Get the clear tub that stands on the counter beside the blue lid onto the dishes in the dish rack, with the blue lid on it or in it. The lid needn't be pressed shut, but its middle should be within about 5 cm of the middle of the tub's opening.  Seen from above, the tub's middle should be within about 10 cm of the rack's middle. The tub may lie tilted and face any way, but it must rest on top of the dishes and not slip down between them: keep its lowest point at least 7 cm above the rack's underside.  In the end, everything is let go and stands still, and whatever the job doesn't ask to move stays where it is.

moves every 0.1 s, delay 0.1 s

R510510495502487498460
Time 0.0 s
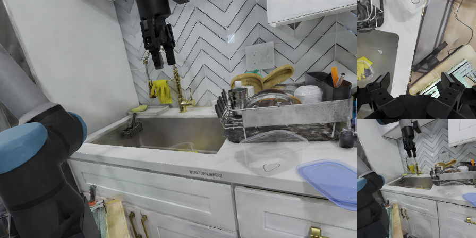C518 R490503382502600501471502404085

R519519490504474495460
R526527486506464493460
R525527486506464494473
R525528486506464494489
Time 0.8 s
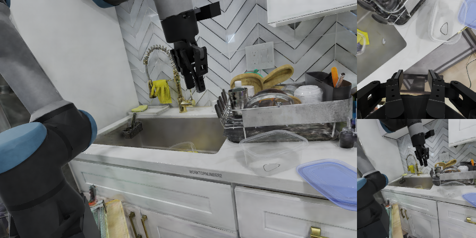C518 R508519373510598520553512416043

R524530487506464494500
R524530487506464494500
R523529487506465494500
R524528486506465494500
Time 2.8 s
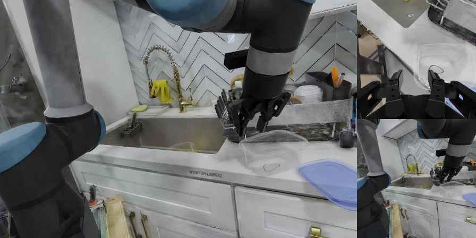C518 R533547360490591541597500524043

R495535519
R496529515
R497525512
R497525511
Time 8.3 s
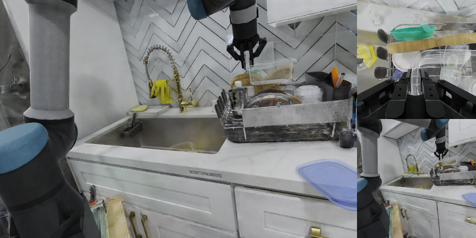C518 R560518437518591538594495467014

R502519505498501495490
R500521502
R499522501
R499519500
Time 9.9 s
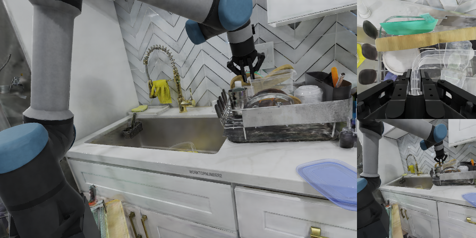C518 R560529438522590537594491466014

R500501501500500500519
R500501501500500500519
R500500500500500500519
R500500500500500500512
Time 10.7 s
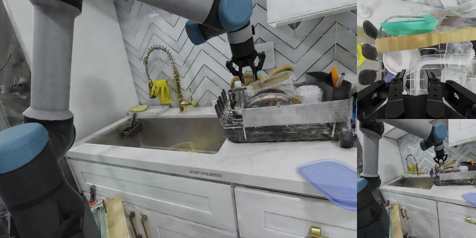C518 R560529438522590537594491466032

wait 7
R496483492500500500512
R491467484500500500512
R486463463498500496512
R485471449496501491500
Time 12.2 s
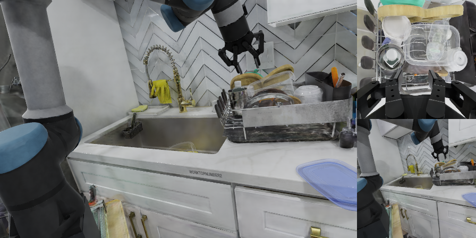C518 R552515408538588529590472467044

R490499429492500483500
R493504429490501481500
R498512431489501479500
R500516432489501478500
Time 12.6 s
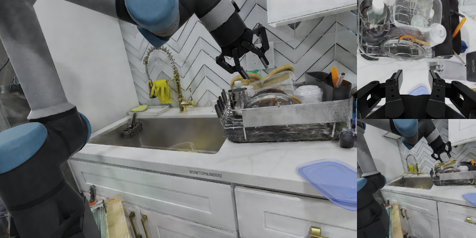C518 R549517382558579519580448471044

R503520435489501478500
R503521436489501479500
R504522439490501480500
R503522442490501481500
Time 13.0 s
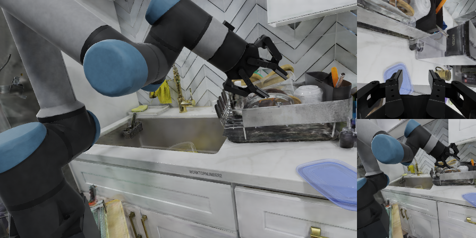C518 R550524358578562508562425478044

R503524449491501482500
R502526455491501483500
R501529463492500484500
R500532468492500485500
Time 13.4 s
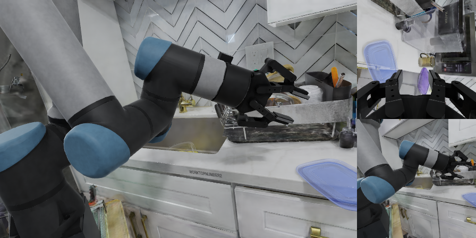C518 R552533341590543501543411487044

R499538476493501486500
R498543482493501487500
R497549488493501486500
R497553490492500485500
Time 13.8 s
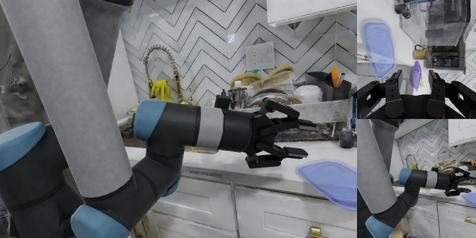C518 R551548334597526497526404495044

R498536495495500490500
R500515498498500496500
hold
hold
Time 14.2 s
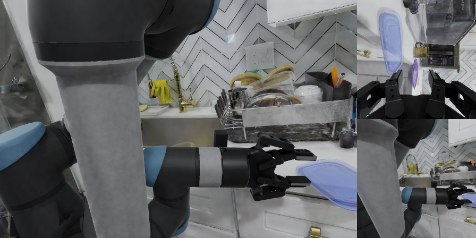C518 R550557333598518496518402499044

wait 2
R502515499499500496500
R503530499499500491500
R504542500499500488500
R505542500499500487500
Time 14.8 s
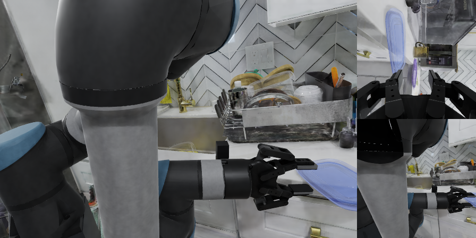C518 R551566332600508496508400500044

R512532500499500492500
R518522499500500496500
R522510499
R523507499
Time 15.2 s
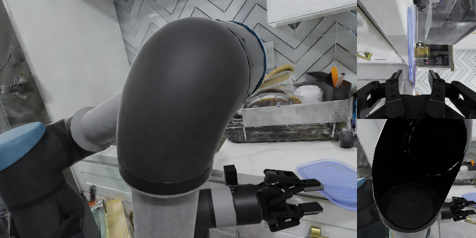C518 R557575332600501496501400500044

R515503500
R506501500
hold
hold
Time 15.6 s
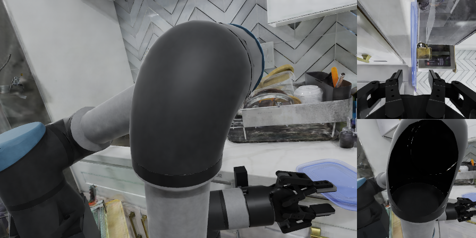C518 R561575332600501496501400500044

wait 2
R503501500500500500460
R505502500500500500460
R504502500500500500460
R502502500500500500471
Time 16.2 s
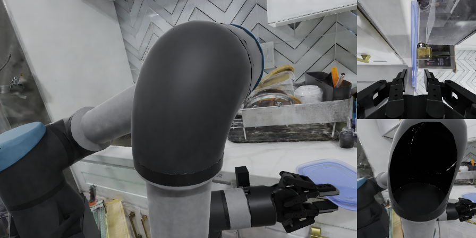C518 R562576332600501496501400500013

R500501500500500500487
R500501500500500500492
R500501500500500500492
R500502500500500500492
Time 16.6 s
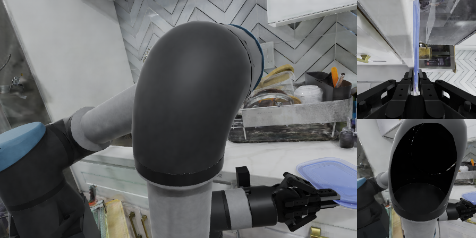C518 R562576332600500496500400500008

hold
hold
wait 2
R500481500500498500492
R500462501499497500492
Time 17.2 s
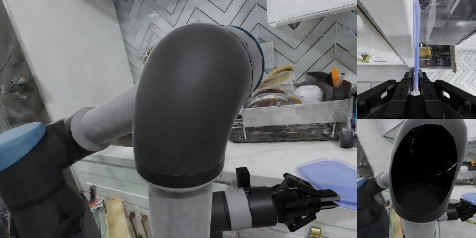C518 R562575332600501496501400500008

R498445503498494500492
R496443505497492500492
R491437510496487500492
R487432515495483500492
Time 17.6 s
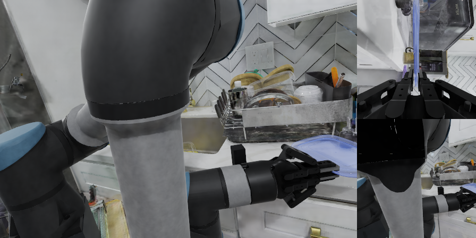C518 R561554334600501507501400503008

R485428518494481500492
R485428518494481500492
R489431525494480500492
R492434533494479500492
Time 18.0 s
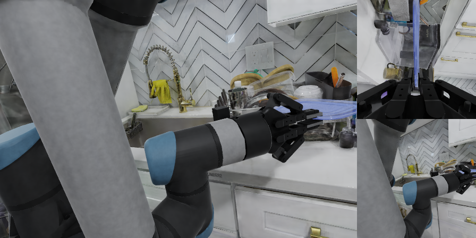C518 R556529341595502531499401510008

R501448544493479499492
R507460550493479499492
R515478555494481500492
R519486557495482500492
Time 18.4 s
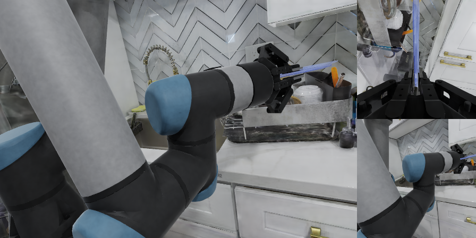C518 R558513358583506555495402517008

R522495558495484500492
R523497557495484499492
R523500557495485500492
R523500557495485500492
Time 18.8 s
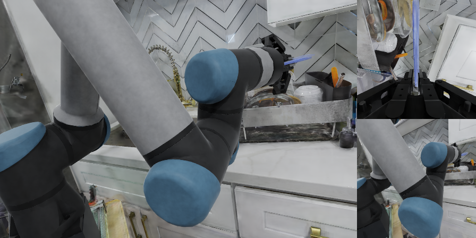C518 R566512379571509570491403522008

R523500557495485500492
R523500557495484500492
R523500557496484500492
R523500557496484500492
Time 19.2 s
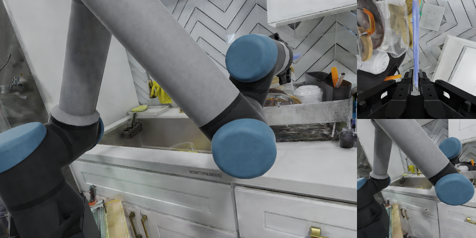C518 R574512400556514582487404526008

R514500536497490499492
R506500515498496499492
hold
hold
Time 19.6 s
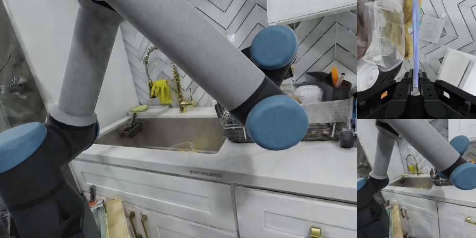C518 R578513409549516586484405527008

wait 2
R502504507
R505509514500501499492
R506513515
R505514511
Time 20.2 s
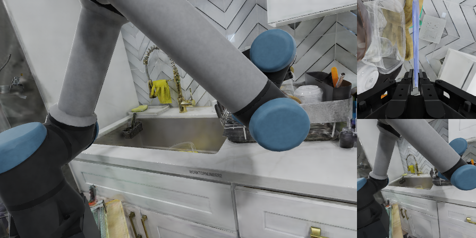C518 R579515413550516585483405527008

R503513505
R502513502
R501508500
R501504500
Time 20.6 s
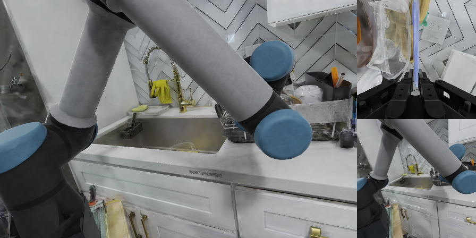C518 R580519414550516585483405527008

hold
hold
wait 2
R500501500500500499536
R500501500500500499536
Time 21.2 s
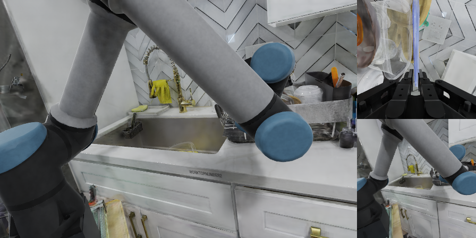C518 R580519414550516585483405527008

R500502502495500503536
R501502504489500507525
R500503506484500510512
R500502507482500510500
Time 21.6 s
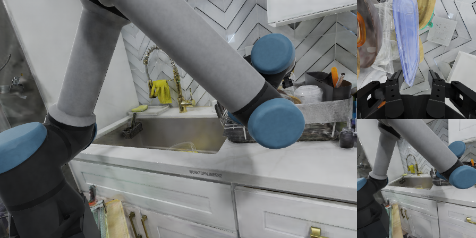C518 R580521415548529583490408538044

R499502507480500511500
R499501506479499511500
R498501503480499510500
R498500501482500509500
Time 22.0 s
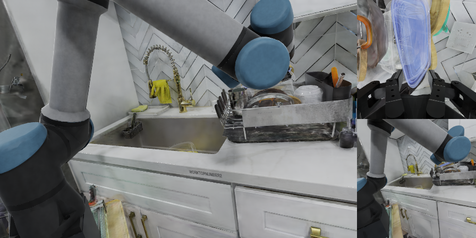C518 R580523417541556572503420560044

R494497494490500505500
R491494488496500502500
R488488481
R486485478
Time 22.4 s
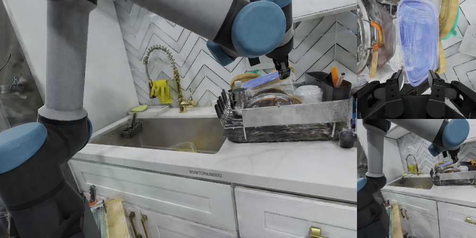C518 R578522413538564567507426567044

R483476471
R480471467
R479466465
R479467465
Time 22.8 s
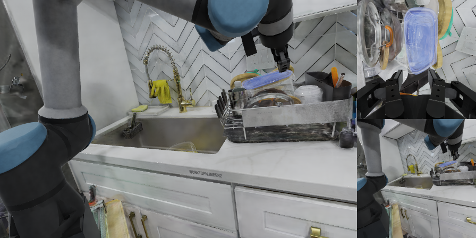C518 R571512402538564567507426567044

R487479478
R494491491
hold
hold
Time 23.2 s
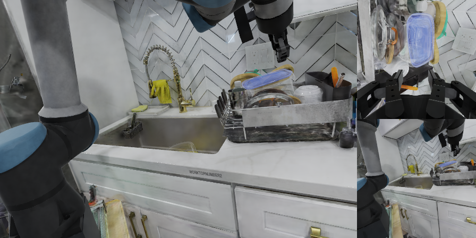C518 R568507396539564567506426567044

hold
hold
hold
hold
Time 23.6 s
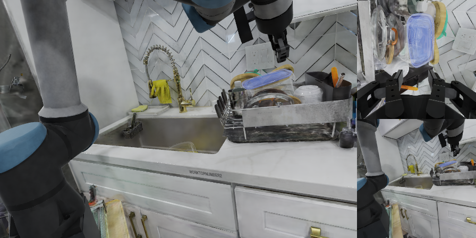C518 R568507396539564567506426567044

hold
hold
hold
hold
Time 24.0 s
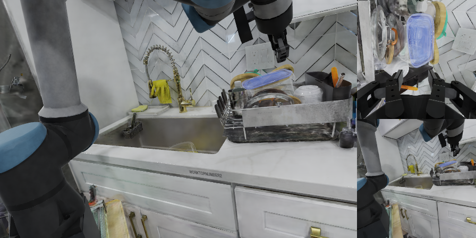C518 R568507396539564567506426567044

hold
hold
hold
hold
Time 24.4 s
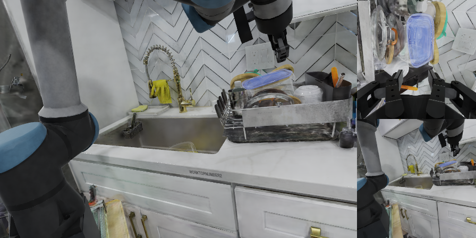C518 R568507396539564567506426567044

done
